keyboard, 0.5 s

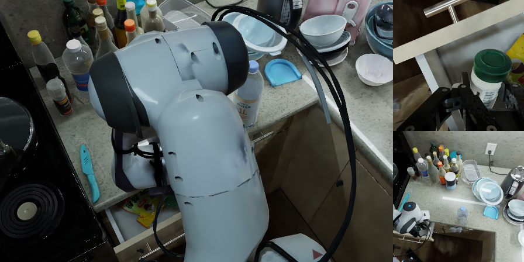R -68 1068 490, 3 99 -12, -99 1 -15, 38. Camera 1030, 0 83 55, 100 0 0

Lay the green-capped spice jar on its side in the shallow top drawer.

> d1 f23 w1 i7 e3 j4 x38
